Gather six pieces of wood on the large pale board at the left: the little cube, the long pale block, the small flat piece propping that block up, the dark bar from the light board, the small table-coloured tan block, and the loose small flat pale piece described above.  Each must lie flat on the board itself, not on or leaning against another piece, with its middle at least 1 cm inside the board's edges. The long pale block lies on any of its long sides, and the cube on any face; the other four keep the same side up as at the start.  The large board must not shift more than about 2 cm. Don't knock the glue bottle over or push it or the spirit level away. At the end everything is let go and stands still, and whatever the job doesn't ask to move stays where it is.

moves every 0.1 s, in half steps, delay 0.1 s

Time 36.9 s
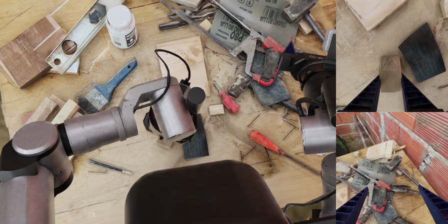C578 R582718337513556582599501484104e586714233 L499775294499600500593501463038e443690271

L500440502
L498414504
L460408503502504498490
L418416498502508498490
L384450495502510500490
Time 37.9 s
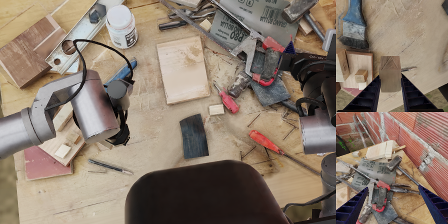C578 R582718337513556582599501484104e586714233 L459755291499600500587501450038e407674262

L371502486498510500490
L371500488500510500490
L388500491500506500490e453472432
L404500490500502500490e466480445
L438500493
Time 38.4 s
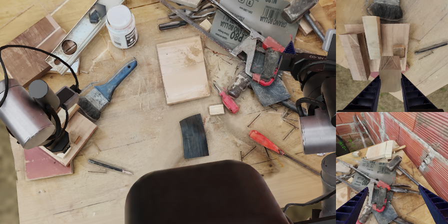C578 R582718337513556582599501484104e586714233 L428755288500600500581500442038e391665245

L458500497
L484500501
L492498501
hold
hold
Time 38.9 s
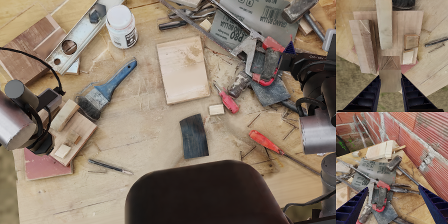C578 R582718337513556582599501484104e586714233 L421755288500600500581500442038e388663240

L502506498
L504514496
L504532496
L504546496
L500544496
L500536498
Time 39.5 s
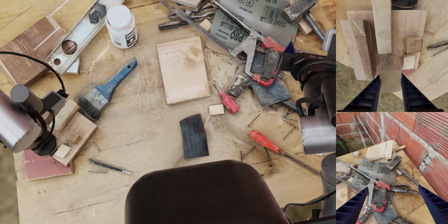C578 R582718337513556582599501484104e586714233 L422762288500600501582500442038e389666241

L500524498
L500516498
L500508498500502500514
L502506498500502500511
L500504498498502500510
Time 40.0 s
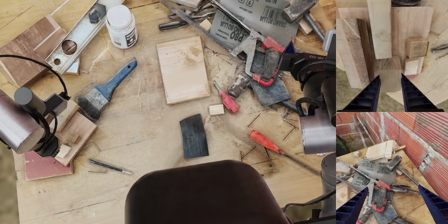C578 R582718337513556582599501484104e586714233 L422766288500600500581500442043e390669241

hold
hold
hold
hold
L502482500
L502466500
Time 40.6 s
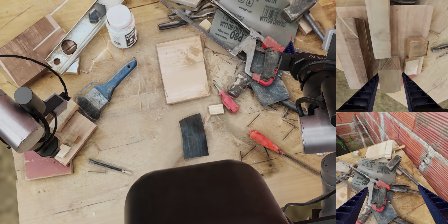C578 R582718337513556582599501484104e586714233 L422766287500600499581500441048e390669241

L525442512504504498500
L553426518508508497500
L594450529513518491500
L620482533515524489500
L636498533515530485500
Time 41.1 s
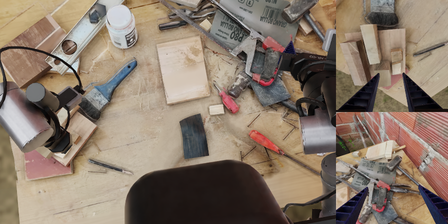C578 R582718337513556582599501484104e586714233 L436755291504600505576500435048e391667245

L632502532517534483500e541554535
L632504534518536479500e544556530
L634504531516536477500
L630504534514534477500
L630504532512536475500
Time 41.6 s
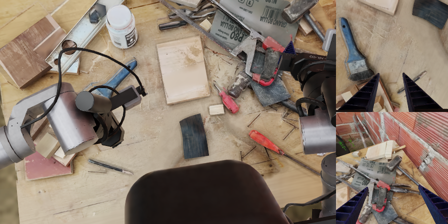C578 R582718337513556582599501484104e586714233 L471755300525596515552500414048e403679254

L630506534512534475500
L630506532510532477500e570544530
L628508532506530478500e580544530
L626508534504526478500
L604516532503518484500
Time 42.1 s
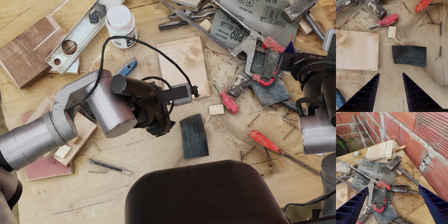C578 R582718337513556582599501484104e586714233 L506757307549586511522500402048e419689262

L584522527503512490500
L551528514500506494500
L527524508500504496500
L506516504
L502506498
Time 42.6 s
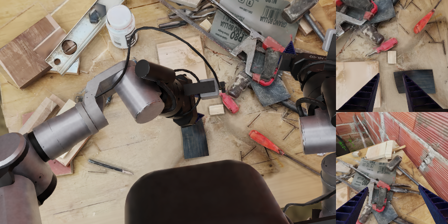C578 R582718337513556582599501484104e586714233 L522762312557582508513501401048e433693267

hold
hold
L504510500
L508518501
L520536502
L530550504
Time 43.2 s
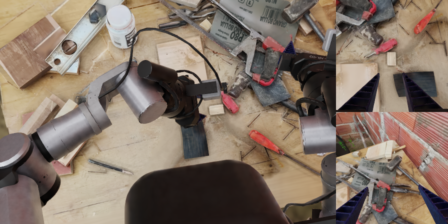C578 R582718337513556582599501484104e586714233 L524764312557582508513500401048e435694266

L532554503
L528552504
L522544504
L516536501
L510522501
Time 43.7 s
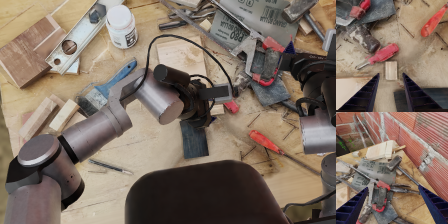C578 R582718337513556582599501484104e586714233 L531776313557582508513501401048e446697266

L506514500
L502508500500500500460
L502504500500500500460e502492506
L500502500500500500465e499492508
L496500506500500502477
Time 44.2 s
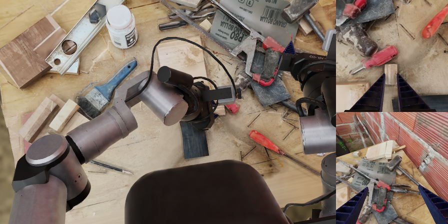C578 R582718337513556582599501484104e586714233 L533778312557582507513500401024e449697266

L494500504500500502477
L496500502500500500477
hold
hold
hold
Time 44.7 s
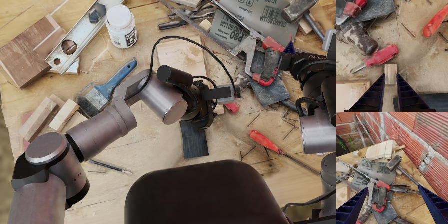C578 R582718337513556582599501484104e586714233 L533778313557582507512500401024e448696267

hold
L500488502
L500476502
L500444502
L500418502
L466408499504492500490
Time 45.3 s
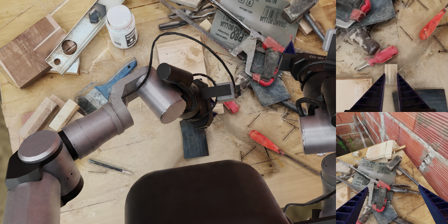C578 R582718337513556582599501484104e586714233 L532774312557582507514499401024e446695268

L430412493502484500490
L397446482502478500490
L385476477502472498490
L376496474500466500490
L379498476500464498490
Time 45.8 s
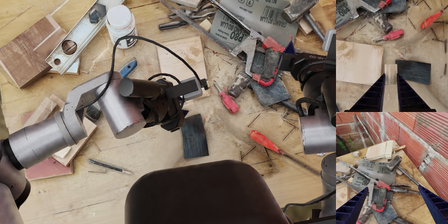C578 R582718337513556582599501484104e586714233 L508757310553582520534500406024e419690261

L379498476500464498490
L375502478500462500490
L375500478500462500490e432492400
L375500476500462500490e440486399
L375502478500464500490
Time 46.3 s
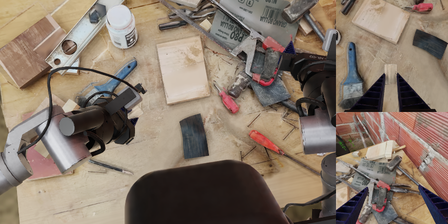C578 R582718337513556582599501484104e586714233 L475758305543582537565500424024e398687239

L377500480500468500490
L395502484500476500490
L413502487500484500490
L443500489500490500490
L460500495500494500490
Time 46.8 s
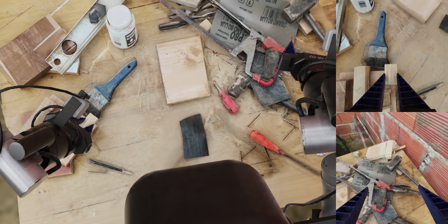C578 R582718337513556582599501484104e586714233 L448758301534582546580500440024e387677223

L486500499
L494500502e501506492
Le502508494
hold
hold
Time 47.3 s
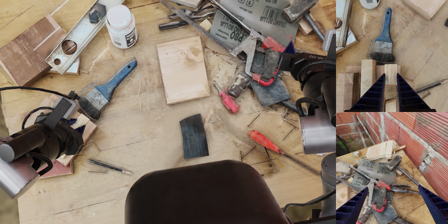C578 R582718337513556582599501484104e586714233 L445758301533582546581500441024e386675220

hold
L502508500
L502518500
L500534498
L498546498
L498544496
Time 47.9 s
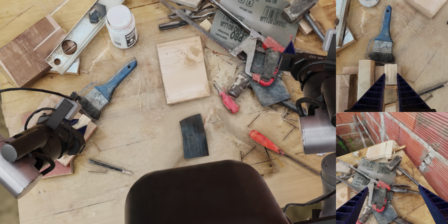C578 R582718337513556582599501484104e586714233 L445762301534582546581500441024e387678220

L498538498
L500526498
L498518498
L498510498500500500514
L500506498500500500513
